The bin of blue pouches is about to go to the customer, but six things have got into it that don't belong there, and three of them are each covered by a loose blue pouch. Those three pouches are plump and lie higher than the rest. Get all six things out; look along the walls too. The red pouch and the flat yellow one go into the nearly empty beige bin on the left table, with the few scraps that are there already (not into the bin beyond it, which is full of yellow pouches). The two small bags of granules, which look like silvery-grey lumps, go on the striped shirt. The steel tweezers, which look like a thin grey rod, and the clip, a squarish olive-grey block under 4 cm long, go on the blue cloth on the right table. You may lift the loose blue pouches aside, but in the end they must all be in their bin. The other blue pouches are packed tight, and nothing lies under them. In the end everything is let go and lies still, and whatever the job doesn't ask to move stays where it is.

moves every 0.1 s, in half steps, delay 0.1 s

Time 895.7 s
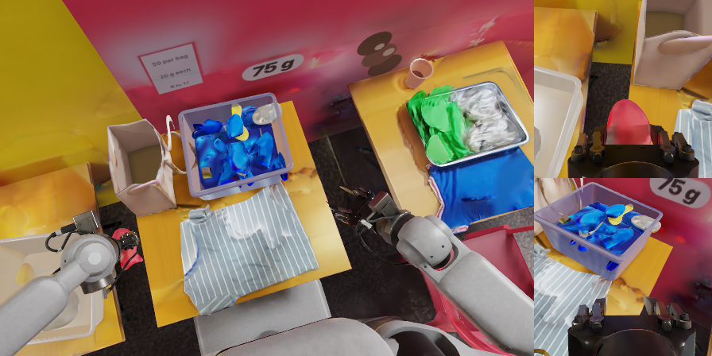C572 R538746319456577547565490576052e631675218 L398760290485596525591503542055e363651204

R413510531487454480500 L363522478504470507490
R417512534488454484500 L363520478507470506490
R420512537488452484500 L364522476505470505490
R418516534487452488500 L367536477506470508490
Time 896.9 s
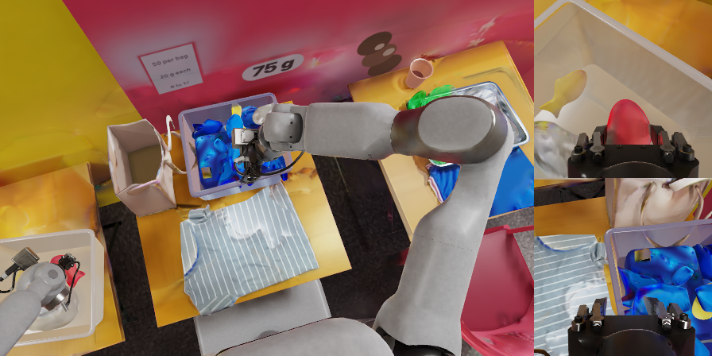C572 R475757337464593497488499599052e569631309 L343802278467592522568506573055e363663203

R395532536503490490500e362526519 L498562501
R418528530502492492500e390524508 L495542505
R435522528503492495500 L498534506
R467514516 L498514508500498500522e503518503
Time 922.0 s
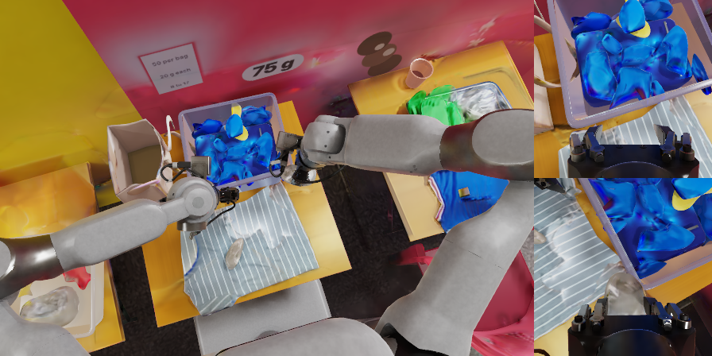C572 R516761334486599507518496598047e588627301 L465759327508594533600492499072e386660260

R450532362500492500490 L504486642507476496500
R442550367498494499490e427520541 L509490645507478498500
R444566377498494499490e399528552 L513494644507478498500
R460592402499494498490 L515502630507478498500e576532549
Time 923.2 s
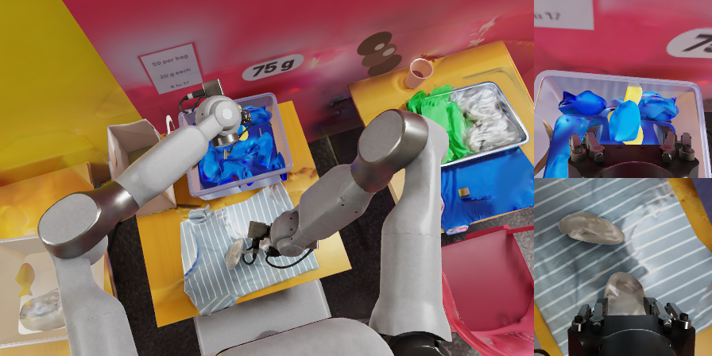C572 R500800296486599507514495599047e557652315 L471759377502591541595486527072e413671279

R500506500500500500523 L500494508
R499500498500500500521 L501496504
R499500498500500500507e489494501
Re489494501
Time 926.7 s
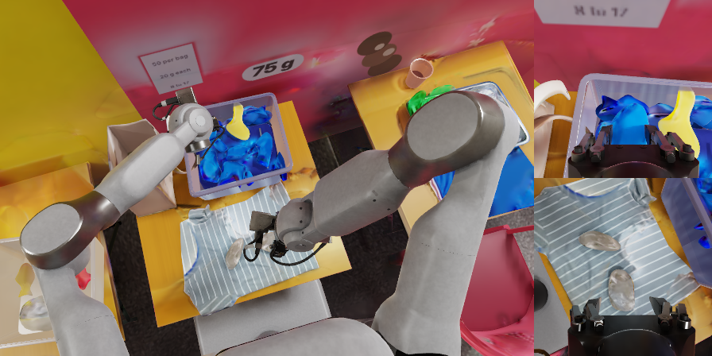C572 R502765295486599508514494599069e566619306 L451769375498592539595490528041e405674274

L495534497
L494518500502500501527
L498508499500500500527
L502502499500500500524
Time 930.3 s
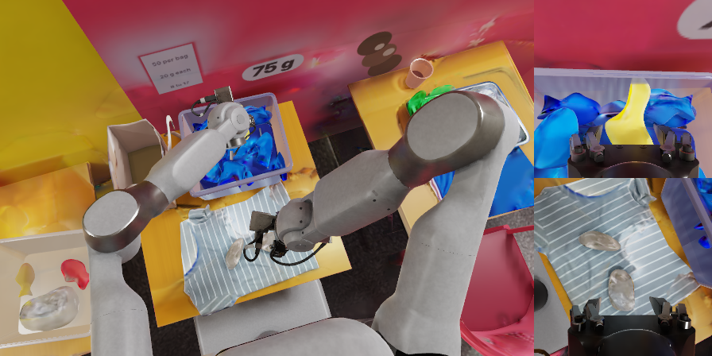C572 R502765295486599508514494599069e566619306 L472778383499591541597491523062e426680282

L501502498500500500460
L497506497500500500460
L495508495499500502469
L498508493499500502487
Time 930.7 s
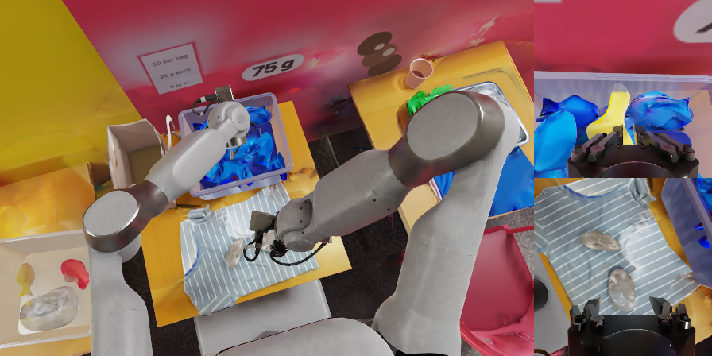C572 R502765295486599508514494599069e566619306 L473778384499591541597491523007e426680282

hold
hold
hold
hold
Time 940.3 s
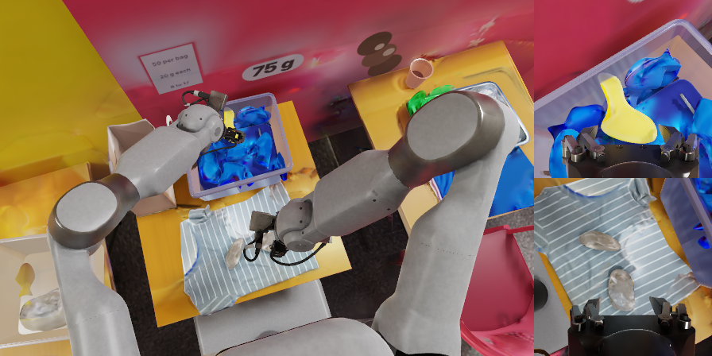C572 R502766295486599508514494599069e565619306 L468777376513593535594499466084e417664282

L497506497499510502500
L493512502
L497514505e519492507
L499516504e519492507
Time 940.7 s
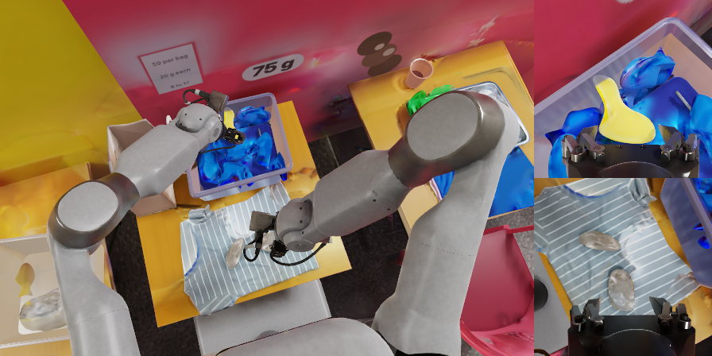C572 R502766295486599508514494599069e565619306 L468778376515593534592499461084e418663282

L495514505
L496512507
L497514503
L497516503
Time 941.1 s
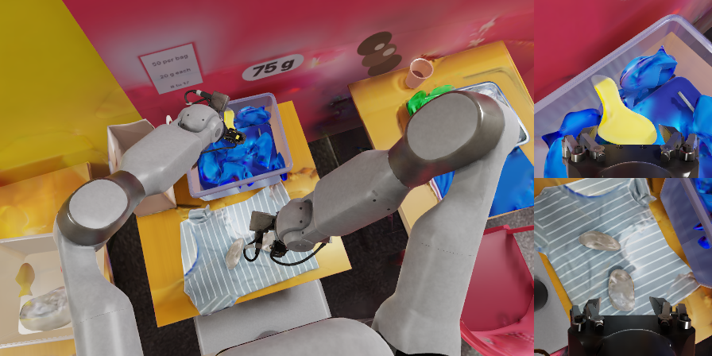C572 R502766295486599508514494599069e565619306 L468780377515593534592500460084e421663283

L497510503
L496508499
L497508497
L497508497
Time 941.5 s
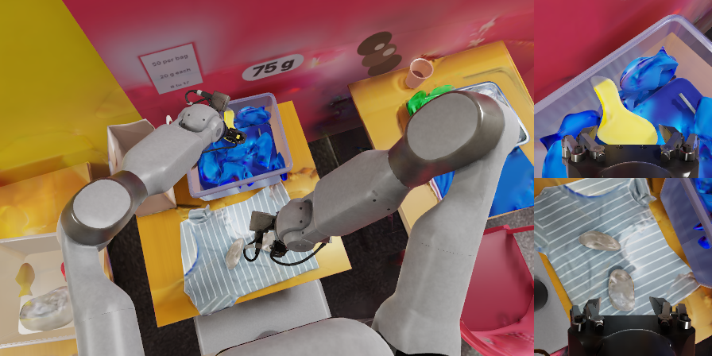C572 R502766295486599508514494599069e565619306 L469781378515593534592500460085e421664283

L497508497
L497506497
L497506497
L497506497
L497504497
L497504497
L497504497
L497502497
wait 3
L498502499500500500460
L498502499500500500460
L494502500500500500460
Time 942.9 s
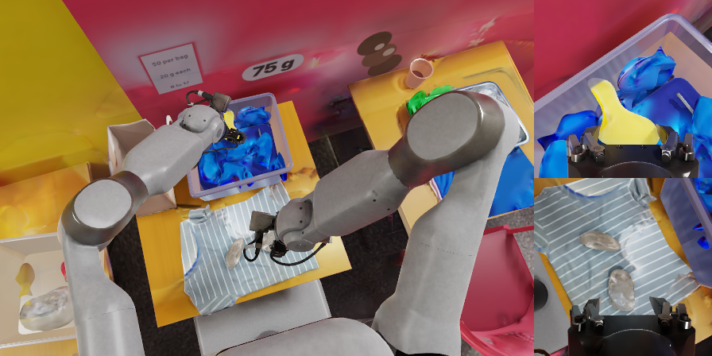C572 R502766295486599508514494599069e565619306 L470781378516593534592499460076e422664283

L494502500500500500460
L494502500499500502460
L494502500499498502460
L494502500
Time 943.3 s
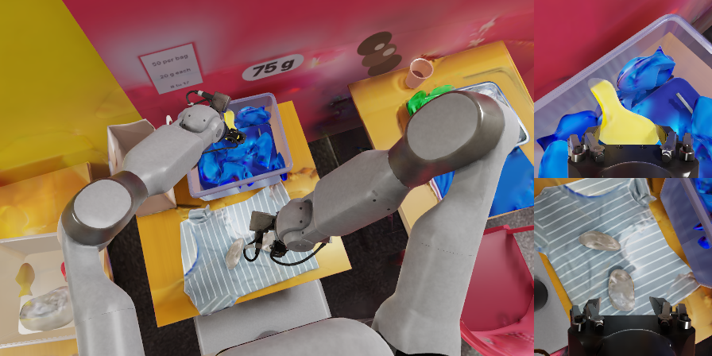C572 R502766295486599508514494599069e565619306 L470781378516593534592499460075e421664283

L494502500
L494502500
L494502500
L493502502
L493502502
L494502500
L494502500
L494502500
L493502502
L494502500
L494502500
L494502500
L493490494
L495478486
L497460472
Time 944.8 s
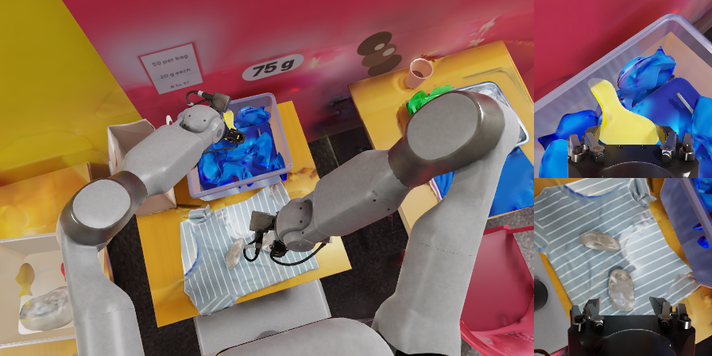C572 R502766295486599508514494599069e565619306 L469780377515593534592500461075e420663283

L504444468
L507424452
L506406446
L501402440499496496490e451410466
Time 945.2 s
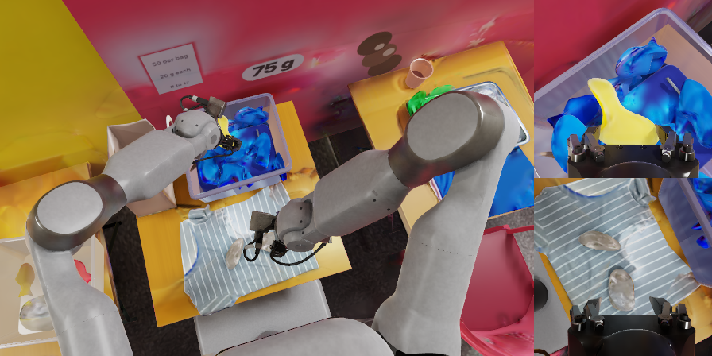C572 R502766295486599508514494599069e565619306 L466772367513594532592501461075e412654279

L502406436497492495490e463408467
L502438468
L506472493
L511488505
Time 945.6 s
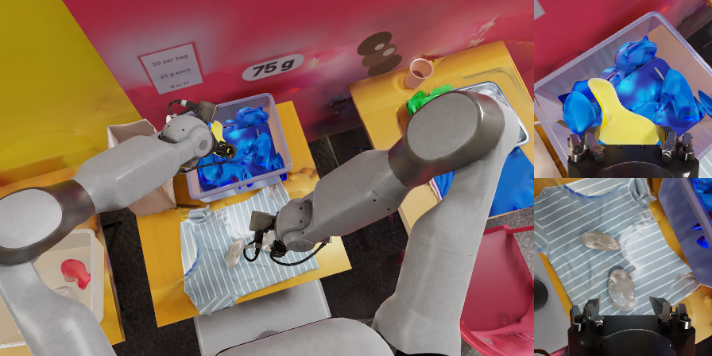C572 R502766295486599508514494599069e565619306 L464759357513594531594499465075e405642274

L510488509
L510486511
L510486511
L509490506
L507492506
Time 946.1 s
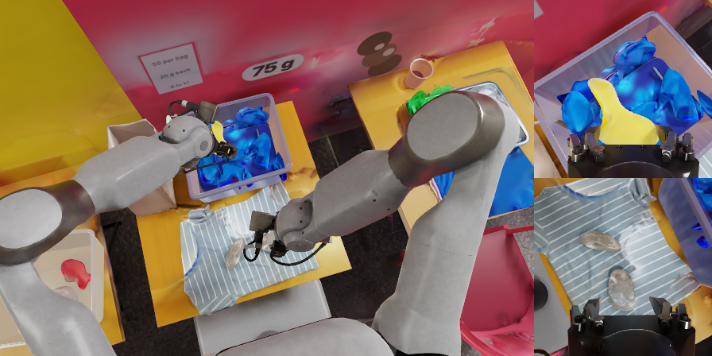C572 R502766295486599508514494599069e565619306 L465759357513594531594499465075e405642274

L503496503
L502498501
hold
hold
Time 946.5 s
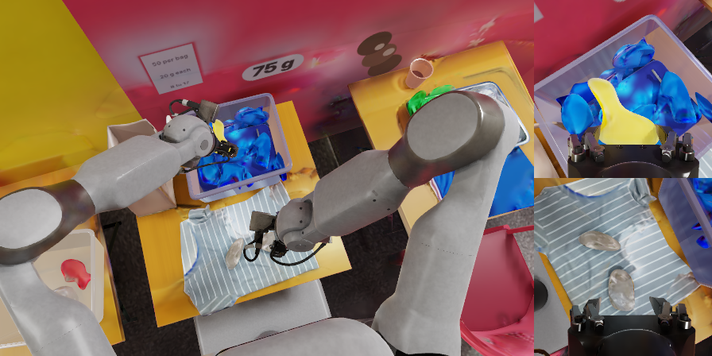C572 R502766295486599508514494599069e565619306 L465758358513594532594498465075e403641273

L502494463503488488490
L502490424508478477490
Re476480496 L496492377506472469490
Re469476494 L500492353506470462490
R501498502 L492492345507468458490
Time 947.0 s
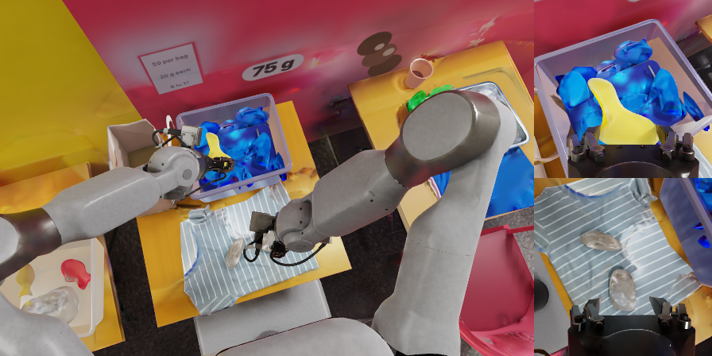C572 R502766294486599507514495599069e564618306 L464755344523588541597483481075e389643261

L487496339503470457490
L472498341502470461490e400562322
Re474480495 L462498349505470466490e420562303
Re470478494 L444500359508470477490
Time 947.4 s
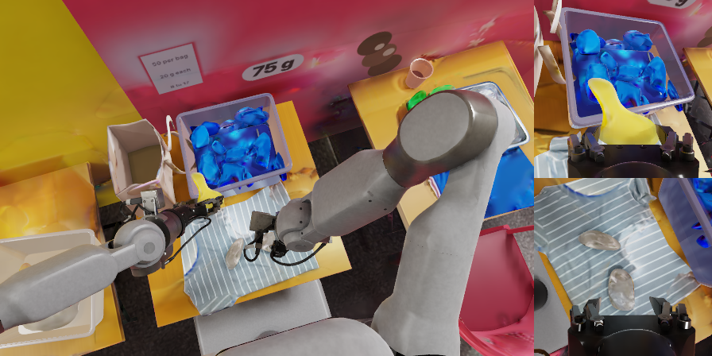C572 R503766294486599507514495599069e562617306 L458753316535577554591458501075e369650229

L432504366511470489490
L413506384512470493490
L400512395512470493490
R499492527507520504500 L379516418515468491490
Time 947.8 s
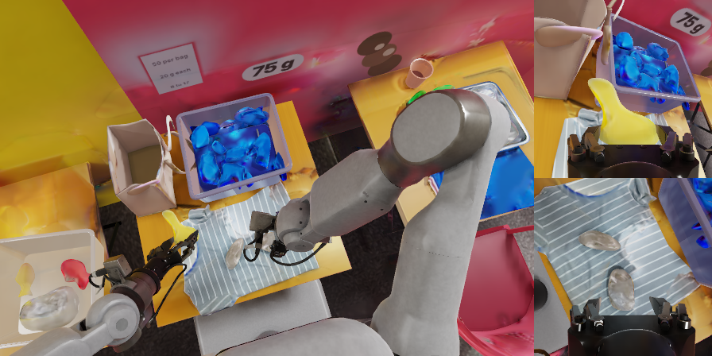C572 R503766295486599508514494599069e560615305 L442752293529567568585449514075e364655189

R496484555512540507500 L372520429515470490490
R493482566516546510500 L359526438517470492490
R490482568518546511500 L354528441517470492490e536466435
R490486568517546513500 L356532441507476498490e527462460
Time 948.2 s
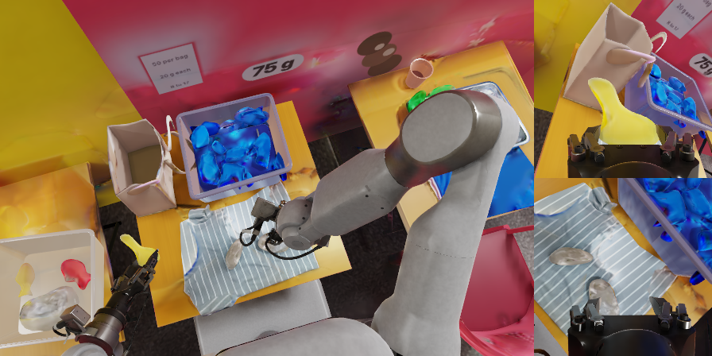C572 R502763305485597521540487591069e563616305 L417754281519554582577440522075e374653158

R491488566514544516500 L357536439497484505490
R490492568516544519500 L359528446478494519490
R490492570516544519500 L359530448461502529490
R490494570513544520500 L357516462458506532490
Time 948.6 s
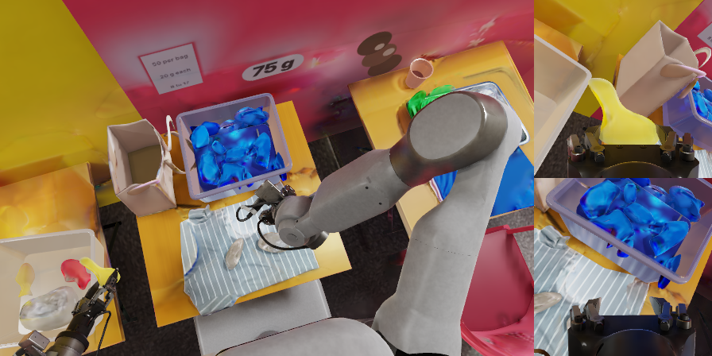C572 R501760319483591537569484571069e567621306 L391761269509562578579447533075e379647150

R490494576511544520500e526546511 L357520462456508532490e495482509
R488500592500546516500e527544509 L358524464456510532490e480488530
R482502607490548514500 L363532463455510529490
R478502620491546512500 L372554466456510526490
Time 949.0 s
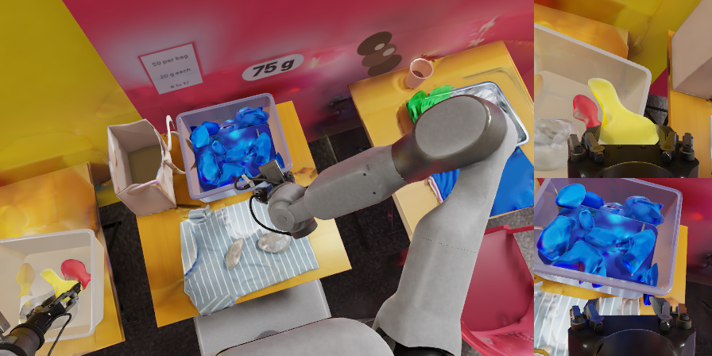C572 R499760334486589544589492544069e571629309 L364766260498585553589477539075e379645152

R477506616491544510500 L382572469458510524490
R481510594494536509500e498560516 L414604475476506514490
R483508578496530507500e505568514 L437624481493502504490
R494510540497518503500 L466632472
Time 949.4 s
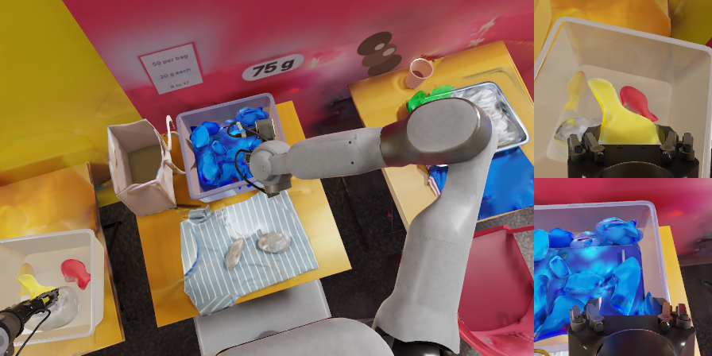C572 R495761354493591541598500518069e570637311 L345782257490593536593496536074e370650166

R493502517499506502500 L480620476493498502490
R495500503e515526500 L496592484
Re518534501 L498574485
L495552488
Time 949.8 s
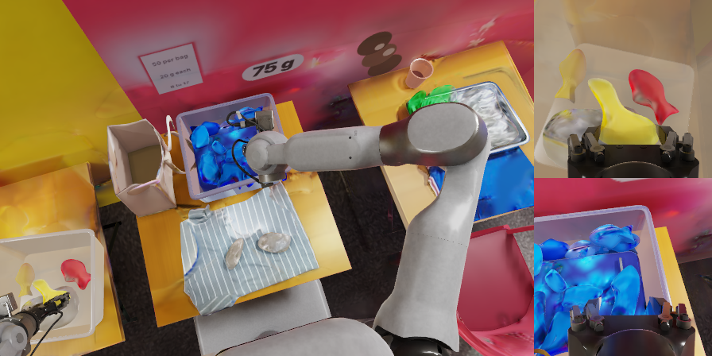C572 R494762358494591541599501513069e572643312 L342803255489593534593497537074e365657180

L499542489
L498522491500500500514
Re517532498 L498508491500500500511
Re517532498 L498502491498500499510
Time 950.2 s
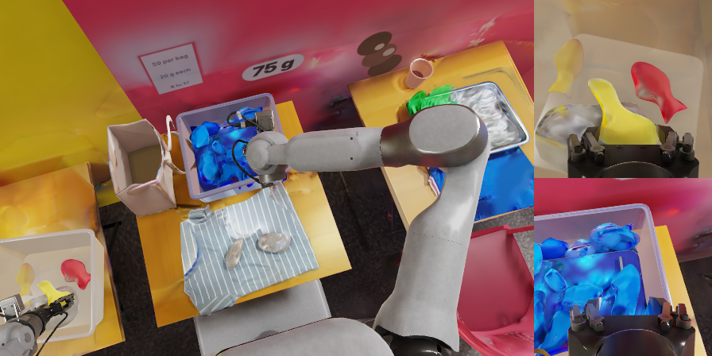C572 R494762358494591541599501513069e573645312 L342809255489593534593497536079e364660185

R501504496 L498502493
L497502495
L497500495
hold
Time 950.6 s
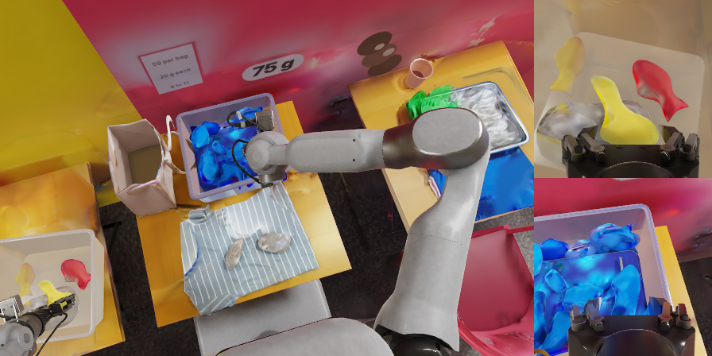C572 R494762358493591541599501513069e575647312 L341809254489594534593497537085e364660185

hold
hold
hold
hold
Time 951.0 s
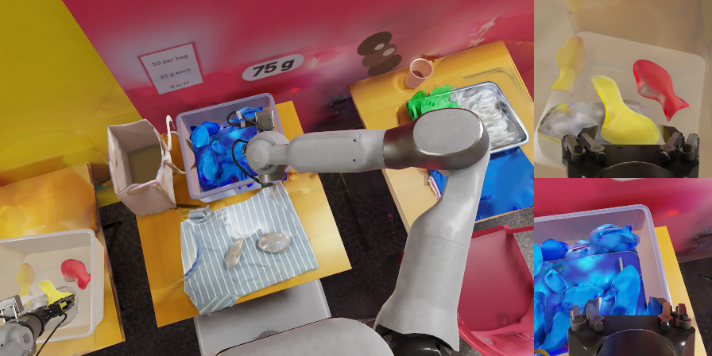C572 R494762358493591541599501513069e575648312 L341809254489594533593498537085e365660183

hold
R501524504 L503466495
R502548509 L506430487
R505558512 L505392489
R503554511e491542504 L510376492
R501544513e493538502 L510368492
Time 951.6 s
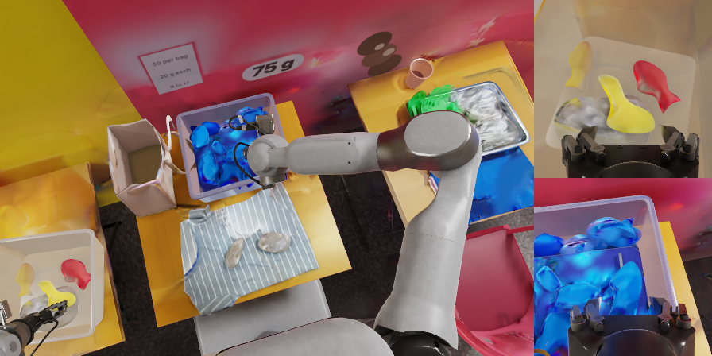C572 R495770359493591541599501513069e573653312 L342795249490594532593498537085e368653172

R500538508 L510370492
R497526510 L509386496
R498522508 L509400498e535450455
R498514506500500500460 L505444503e517462484
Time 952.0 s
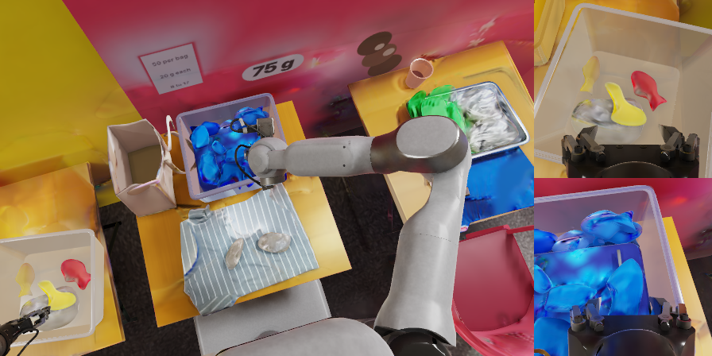C572 R494777361493591540599501513069e572658313 L343771246489594533593498537085e376645155

R499506502500500500460 L502482501
R499500502500500500460 L506500502
R499500502500500500460 L505498503
R499500502500500500463 L503498503
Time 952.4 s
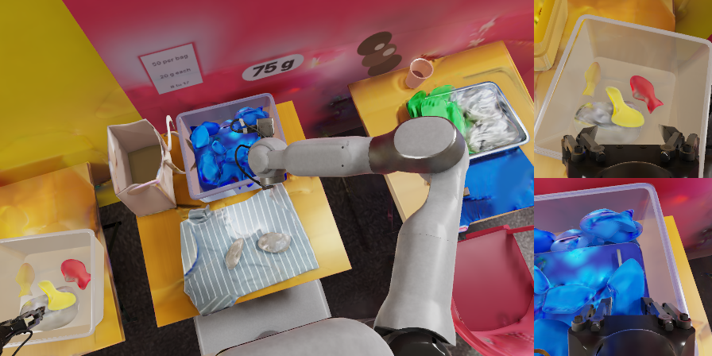C572 R495778361493591540599501513038e571659313 L343767246489594533593498537085e378641154

R499500502500500500463 L501500504
R498500499500500500463
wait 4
R499482498
R497462495
R475450510500498500490
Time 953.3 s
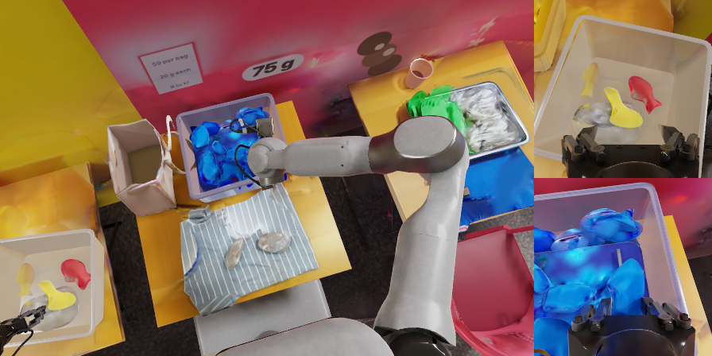C572 R494777361494591540599501513038e571658313 L344767246489594533593497537085e378641154

R452448526498494499490
R422464554500494500490
R408480575504496501490
R417504569e423536510
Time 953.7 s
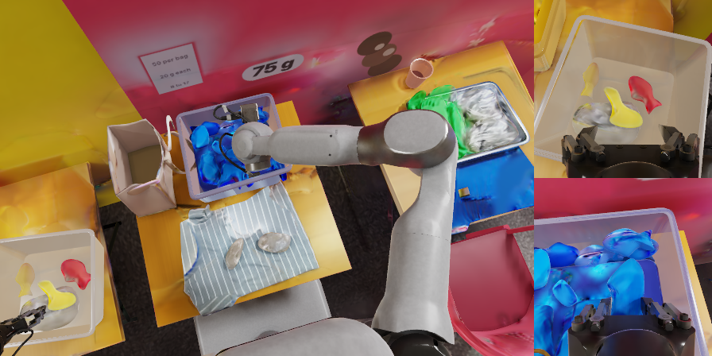C572 R483769367493592539599501517038e564656315 L344767246489594533593497537085e378641154

R436520560e432546505
R460534541
R471536530
R490534516
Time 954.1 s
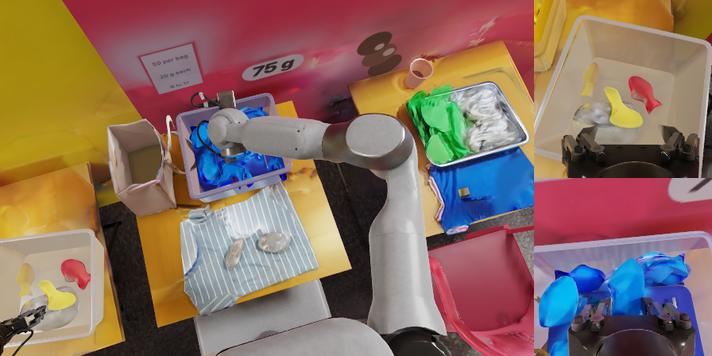C572 R470773376492591540598501517038e550662316 L344767246489594533593497537085e378641154

R497530510
R501518504500498500523
R502506501500498500523
R502500501500500500521
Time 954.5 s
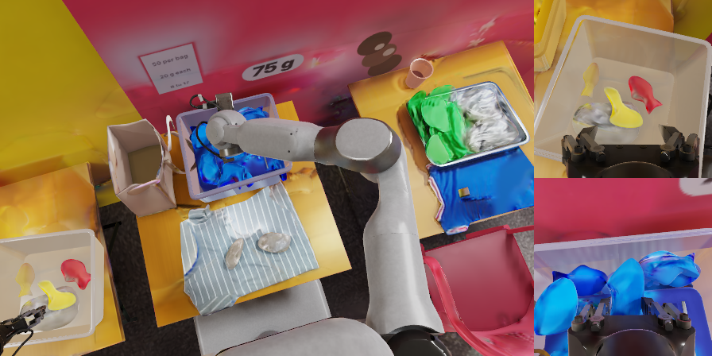C572 R469778378492591540598501518046e547666315 L344767246489594533593497537085e378641154

R501500502500500500507
hold
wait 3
R506476493
R510452486
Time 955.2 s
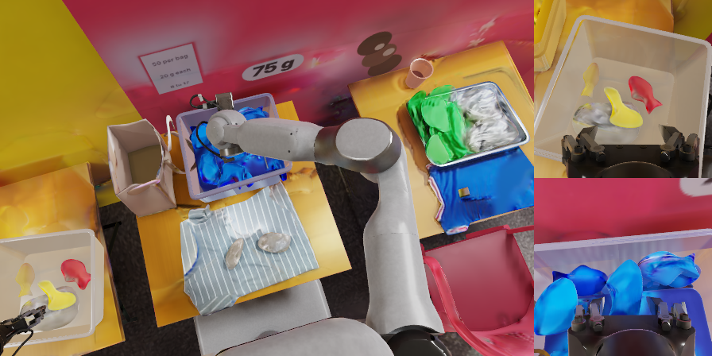C572 R470778377492591540598501518060e549665315 L344767246489594533593497537085e378641154

R531436469498498499460
R554440452494496498460
R581466443490496499470
R589486439488494499489e602486482
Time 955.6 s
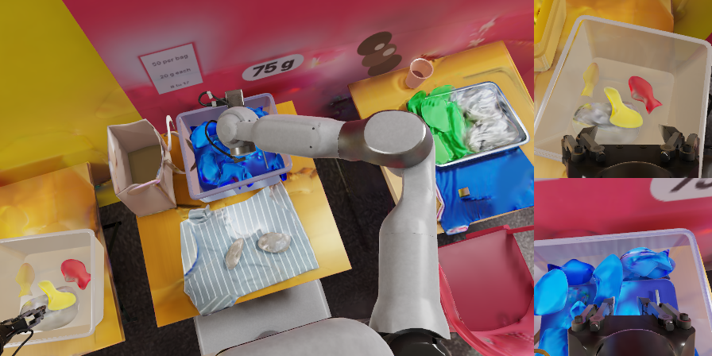C572 R479767372492592537598501518027e560658315 L344767246489594533593497537085e378641154

R581498445488494497500e586496481
R559498456490496499500
R526498474494498500500
R506496493
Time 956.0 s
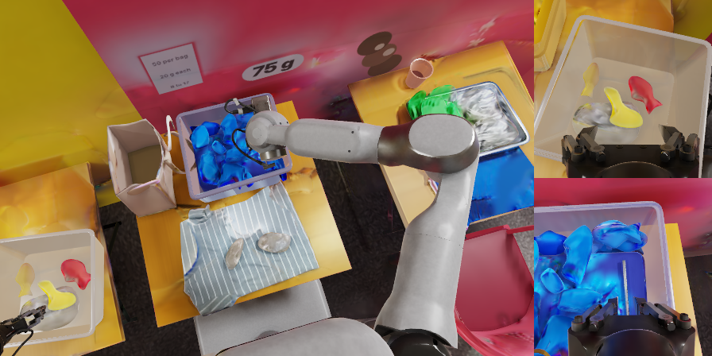C572 R494766363493595530598501521021e575656312 L344767246489594533593498537085e378641154

R497498495
R497498497
R497498497
hold
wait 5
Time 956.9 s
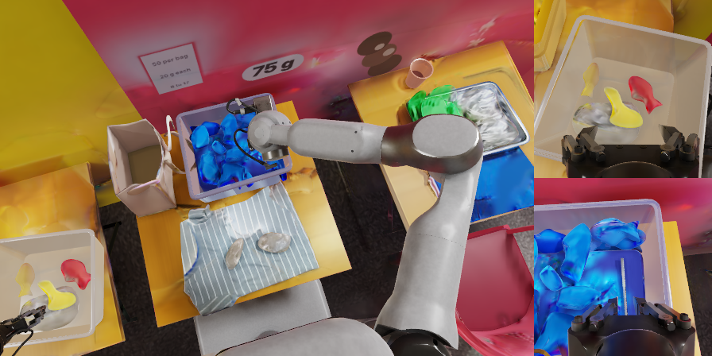C572 R494766362492595530598501521021e576656312 L344767246489594533593498537085e378641154

R500526506501496498500
R499552510501492498500
R504562509501494498500
R508554508
R504540507
